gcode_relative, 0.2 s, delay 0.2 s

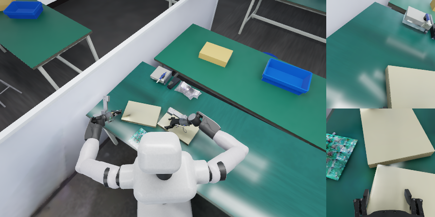R 446 -57 66, 29 65 -71, 88 -46 -7, 70. L 593 323 44, 66 -38 -65, -27 -92 28, 0. Camera -154 14 1256, 53 -3 -85, -5 -100 0

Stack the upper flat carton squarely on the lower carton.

T1 G91 G1 X5.0 Y6.7 Z-0.6 A0.2 B1.5 C0.8 S70.4
T2 G91 G1 X0.2 Y1.2 Z-1.9
